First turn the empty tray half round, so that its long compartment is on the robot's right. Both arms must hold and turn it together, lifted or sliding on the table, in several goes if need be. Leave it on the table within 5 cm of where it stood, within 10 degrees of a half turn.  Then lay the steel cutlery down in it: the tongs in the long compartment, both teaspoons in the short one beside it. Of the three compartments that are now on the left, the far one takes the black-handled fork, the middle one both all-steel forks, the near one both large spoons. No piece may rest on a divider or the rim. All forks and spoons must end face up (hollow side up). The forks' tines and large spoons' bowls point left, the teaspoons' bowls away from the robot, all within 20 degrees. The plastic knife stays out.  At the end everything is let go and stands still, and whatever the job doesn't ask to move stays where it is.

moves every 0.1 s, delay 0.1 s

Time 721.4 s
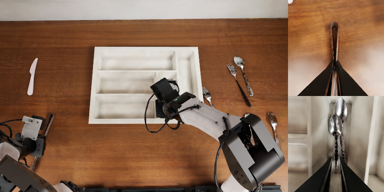C568 R526718326498594534600500505020 L409720296511589545598498481009

hold
L499499500500500501491
L499499500500500501491
L499499500500500500491
hold
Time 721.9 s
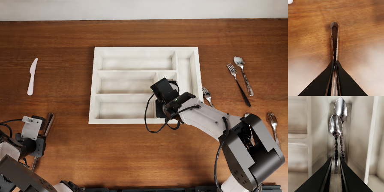C568 R526718326498594534600500505020 L409720296511589545598498480009

hold
R499480501 L498478501501500502492
R499461502501500501500 L498457502502500503492
R499434508504500503500 L501436509502499505492
R497412515508500506500 L503425517503499506492
R520425512508500506500 L528446524499498503492
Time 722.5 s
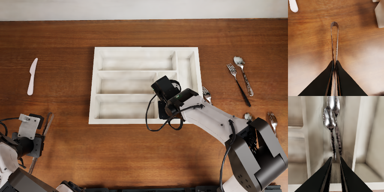C568 R530707322503596527600495505020 L413704295513590542598496479009

R544450503505500505500 L548469530495496500492
R564475490500499502500 L561489529491493497492
R570491480497497500500 L560495527490488498492
R570497476496494501505 L558495528491485500492
